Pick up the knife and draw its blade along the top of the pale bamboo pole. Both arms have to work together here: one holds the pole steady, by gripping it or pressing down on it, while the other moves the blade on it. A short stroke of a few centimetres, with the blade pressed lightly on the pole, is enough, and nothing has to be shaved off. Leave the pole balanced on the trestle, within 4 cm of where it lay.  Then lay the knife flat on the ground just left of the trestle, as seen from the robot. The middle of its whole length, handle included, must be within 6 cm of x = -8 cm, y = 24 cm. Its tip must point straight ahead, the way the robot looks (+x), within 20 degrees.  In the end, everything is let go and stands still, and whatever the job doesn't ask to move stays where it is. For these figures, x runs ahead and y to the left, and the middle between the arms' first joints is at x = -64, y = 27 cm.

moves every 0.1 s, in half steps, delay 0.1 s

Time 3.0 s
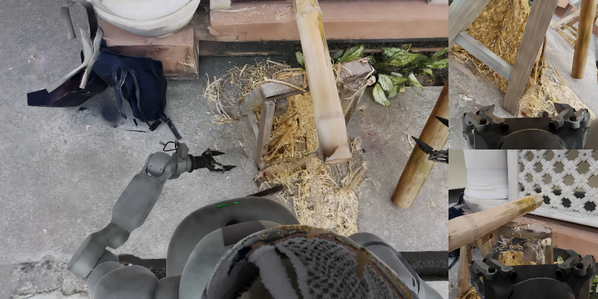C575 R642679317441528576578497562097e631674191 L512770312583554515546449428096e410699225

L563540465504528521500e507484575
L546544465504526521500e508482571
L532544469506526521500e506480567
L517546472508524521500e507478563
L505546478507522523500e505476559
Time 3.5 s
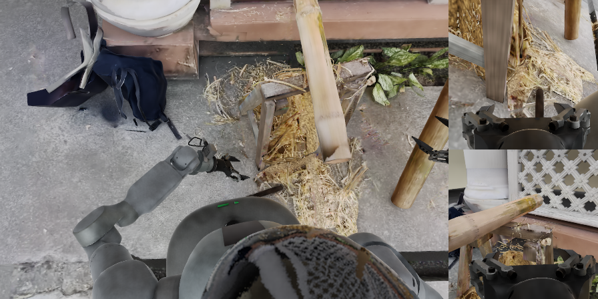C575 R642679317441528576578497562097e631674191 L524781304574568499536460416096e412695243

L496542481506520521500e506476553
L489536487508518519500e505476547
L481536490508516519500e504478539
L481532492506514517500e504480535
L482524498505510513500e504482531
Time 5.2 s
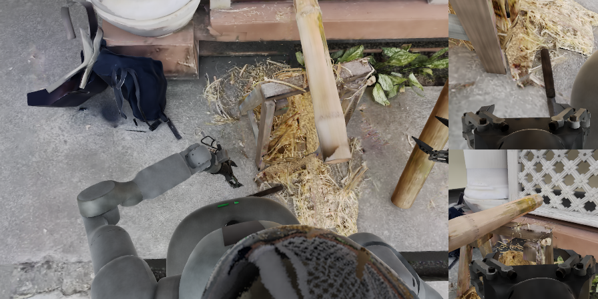C575 R642679317441528576578497562097e631674191 L520794301555583494527475407093e415688258

L562516473500500504490
L559516477500498504483
L555524476499496506485e542512519
L557516477500498504490e542506523
L551518480501500506483
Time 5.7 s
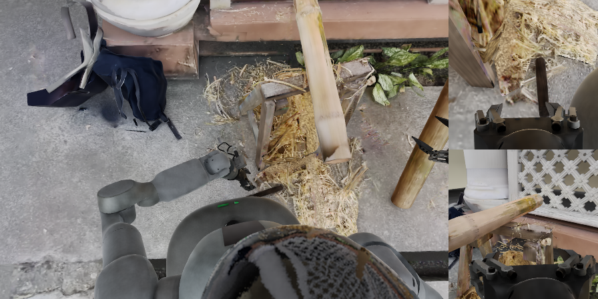C575 R642679317441528576578497562097e631674191 L535797295552585494529476407070e424692260

L555522480501498508485
L555520474499498506490
L553522476500498504486e550506516
L546530481499496506488e552502520
L540526483501500506491
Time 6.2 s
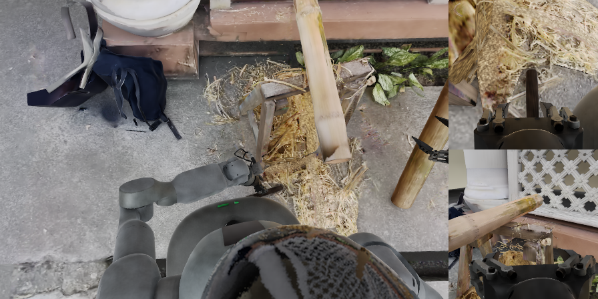C575 R642679317441528576578497562097e631674191 L550803290547588496532479407046e437696263

L526528487
L514534487
L509532489e523498511
L509524491e520492514
L504518496
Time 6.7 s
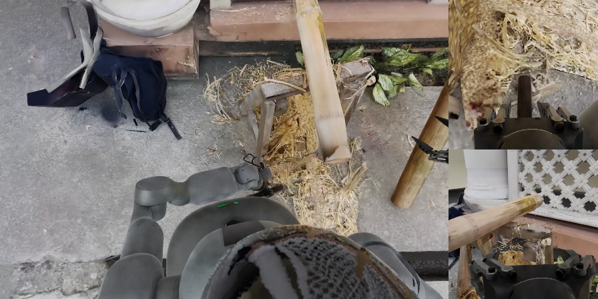C575 R642679317441528576578497562097e631674191 L556809287546588496532479407043e446697265

L504516498
L504514496
L505514495
L505514495e513494512
L505516495e514492514
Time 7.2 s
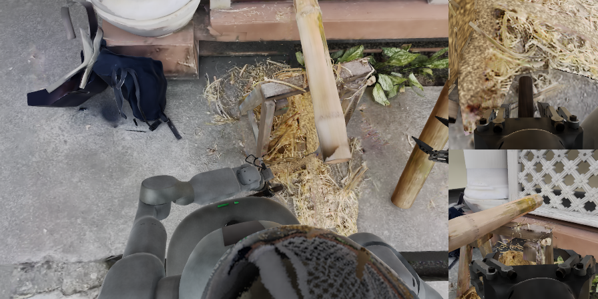C575 R642679317441528576578497562097e631674191 L558812286547588496532479408043e449697266

L500510502
L496506502500498500460
L498502502500498500460
L498502500500500500468
L498502498500500500475
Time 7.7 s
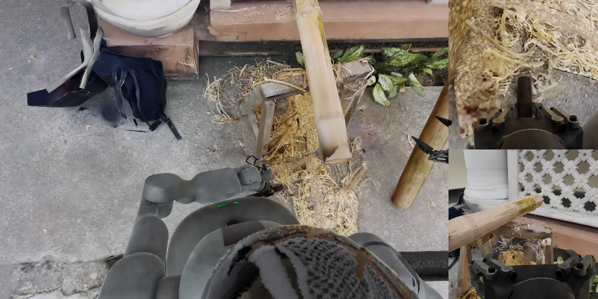C575 R642679317441528576578497562097e631674191 L558813287547588496532480407025e449695268

L498502498500500500475
L498502498500500500475
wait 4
L485484504500506498490
L473466511503512494490
L459468527503524494490
L454476529500534496490
L438488533502536498490
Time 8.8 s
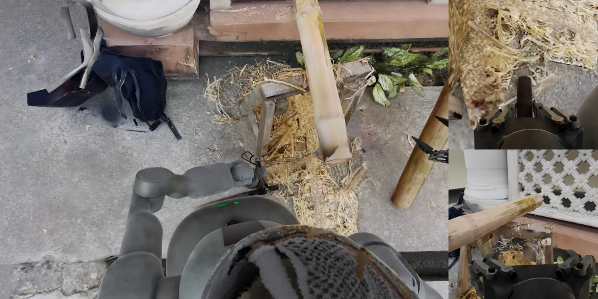C575 R642679317441528576578497562097e631674191 L551808288549587488515478404025e445690272

L427494536502536500490
L430500528502536502490
L440500527502536502490
L445500520502536502490
L441502521502534502490e511488511
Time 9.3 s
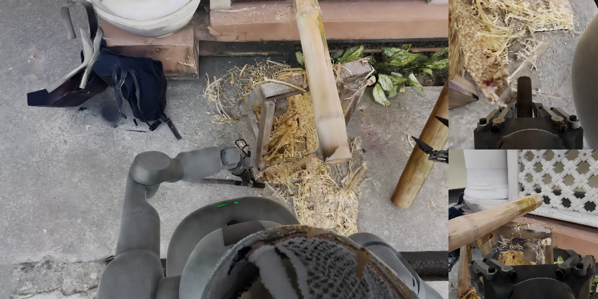C575 R642679317441528576578497562097e631674191 L535808292543587475485479403025e444681280

L439504521502534504490e509494507
L449502522502530502490
L472498517502520500490
L472502517502516502490
L473502511502518502490
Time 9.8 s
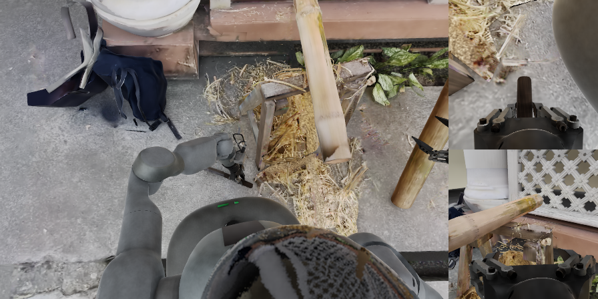C575 R642679317441528576578497562097e631674191 L521810294533588465460479411025e447679282

L474502513502516502490e506508497
L480500512500512500490e503510492
L497498508
L495502507502502500490
L497504506
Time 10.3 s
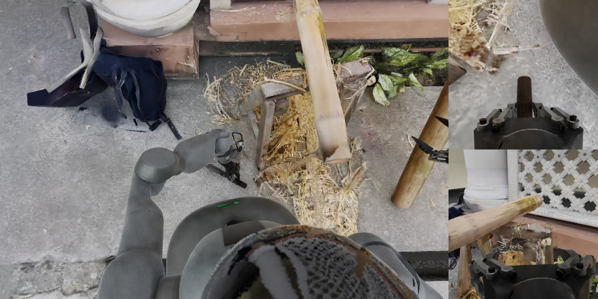C575 R642679317441528576578497562097e631674191 L516811296529588463452479415025e448681281

L498506504500502500490
L496508504
L496506504502502502490e501516488
L496506502e497516488
L506500501
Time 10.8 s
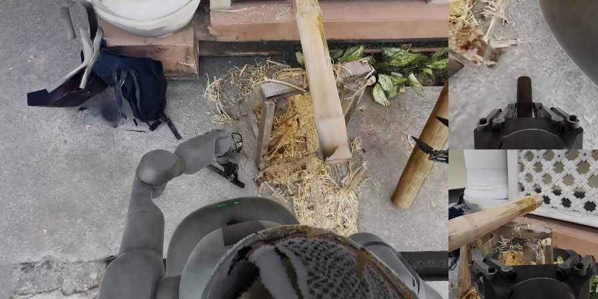C575 R642679317441528576578497562097e631674191 L514814297527589463451480415025e449682280

L504498500
L504498500
L504498500
L504498500
L504498500
L504498500
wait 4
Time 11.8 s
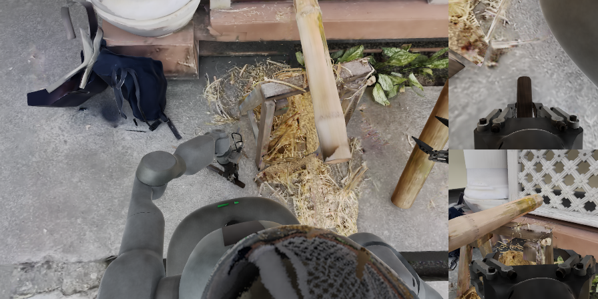C575 R642679317441528576578497562097e631674191 L515814296527589463451480415025e449683279

hold
L500498500500500500528
L500498500500500500528
L500500500500500500524
L498500502500500500508
hold
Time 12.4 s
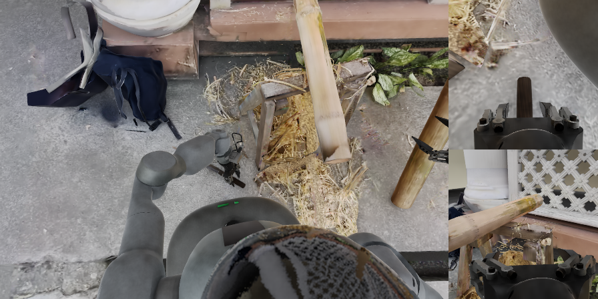C575 R642679317441528576578497562097e631674191 L515813296527589463451480415051e448682280

hold
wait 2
L488476513505502505500
L479452524511502509500
L479454524518504514500
L483470508520506518500
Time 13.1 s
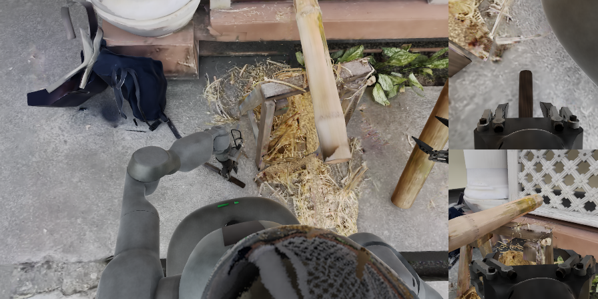C575 R642679317441528576578497562097e631674191 L510807302521593471453483414052e443677282

L482482496522508519500
L477486503524506519500e476488501
L476488501520506518500e480496496
L488490499514504514500
L490492499513504510500
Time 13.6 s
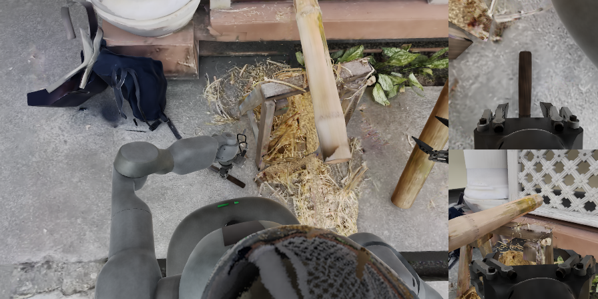C575 R642679317441528576578497562097e631674191 L504804304503599488451491413052e437672284

L492496501509502505500
L492498497505502505500
L488498501507502509500
L488496503509502509500
L494496501509504507500e497510494
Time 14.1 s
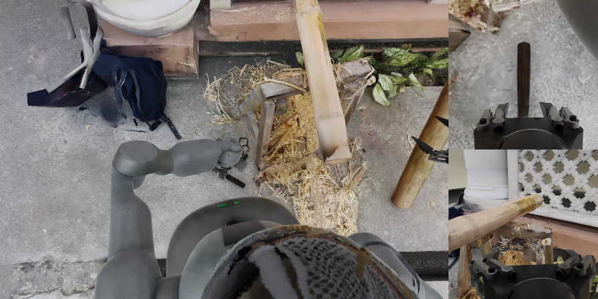C575 R642679317441528576578497562097e631674191 L501802306496600496451495413052e437671285

L492496501509504507500e495512491
L497500494505500505500
L501500494
L503502494
L503502494
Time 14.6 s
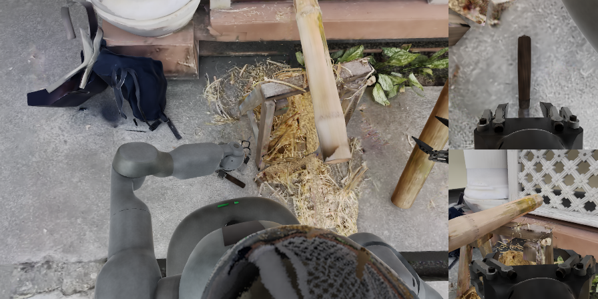C575 R642679317441528576578497562097e631674191 L500802307492600501450497413052e437672284

L503502494
L500502496
hold
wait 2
L502524498505500505500
L504546496511498509500
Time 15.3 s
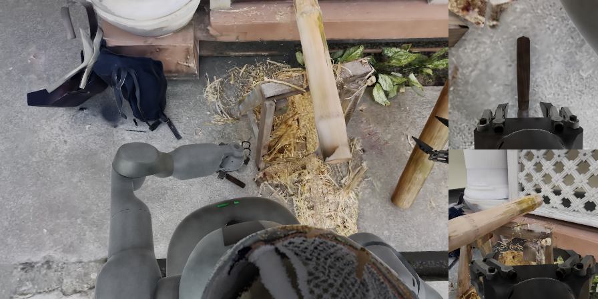C575 R642679317441528576578497562097e631674191 L500803307491600503450499413052e438674283

L503554488509496511500
L496550496509496509500
L493540505505498505500e515538476
L490532503e505534474
L494516503500496500460
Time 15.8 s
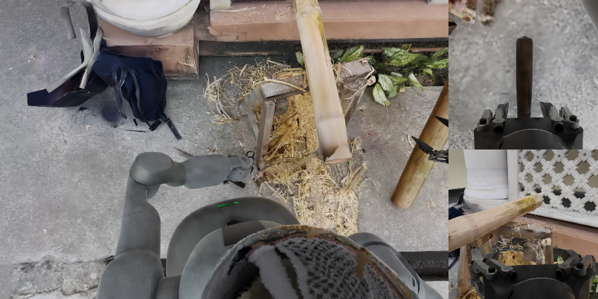C575 R642679317441528576578497562097e631674191 L501815305486599509450501413052e445682280

L493504505500498502460
L495500505500500500460
L498500504500500500476
L498498504500498500476
L498498504500498500476
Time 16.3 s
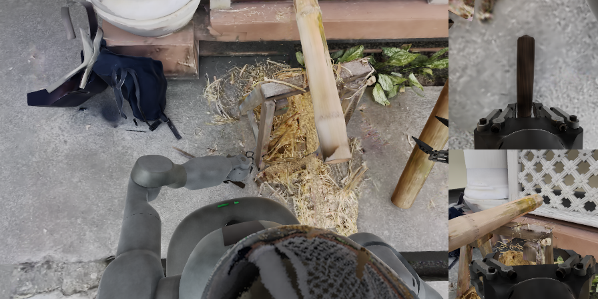C575 R642679317441528576578497562097e631674191 L501815305486599509451501413025e443682279

L498472504500502500490
L496446504500504500490
L489422511504514496490
L479412510504524496490e426450511
L469408506504528496490e421446507
L481408506505526493490
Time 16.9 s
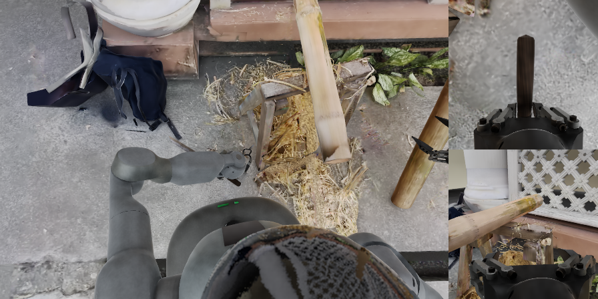C575 R642679317441528576578497562097e631674191 L495800307487598513442503419025e434674282

L494442503502516496490
L500482496
L503500490
L502500496
L502500496
